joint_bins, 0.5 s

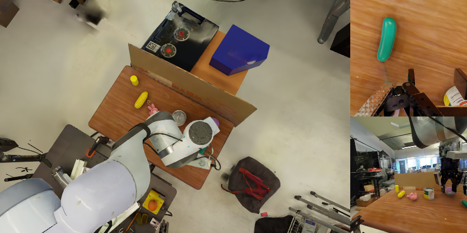R joints -9 29 -10 -117 9 146 -47, 564 -196 78, 1 1 -100, -36 93 1, 54. Camera 461 -167 1056, 15 8 -98, 54 -84 1

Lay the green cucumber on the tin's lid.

120 140 124 137 136 130 136 155
